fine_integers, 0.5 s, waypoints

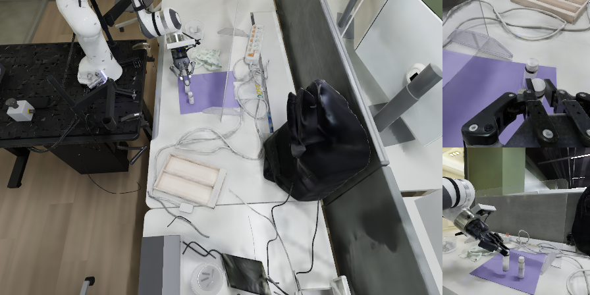R 410 -109 98, 20 -81 -55, -97 -25 2, 22. Camera 522 -1002 1092, 3 46 -89, 100 -6 1
40957,-10919,9849,18599,-14239,9859,2217

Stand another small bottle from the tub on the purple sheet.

41843,-11032,10825,18424,-14356,10061,0
